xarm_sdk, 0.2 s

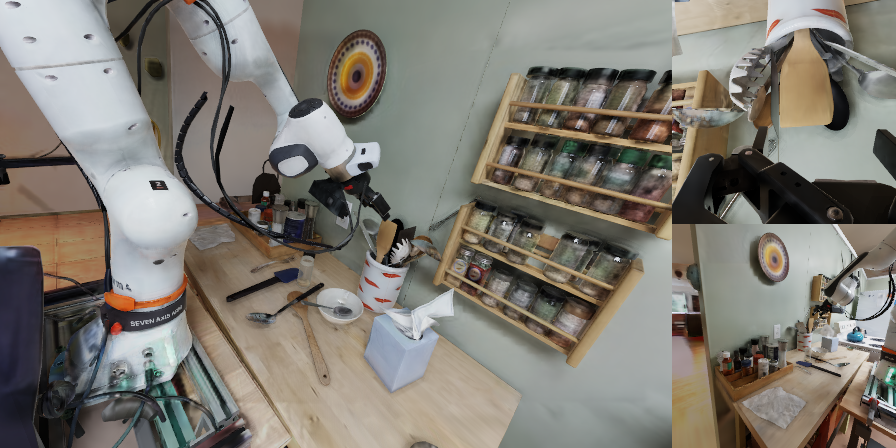R 507 -118 340, 73 -18 -66, 26 97 2, 88. Camera -102 -513 568, 70 61 -37, 70 -68 20
arm.set_servo_cartesian([507.4, -117.7, 340.1, 178.2, 48.8, 163.8])
arm.set_gripper_position(845)

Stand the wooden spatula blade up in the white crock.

arm.set_servo_cartesian([491.6, -114.5, 365.6, 180.4, 48.4, 167.1])
arm.set_gripper_position(850)
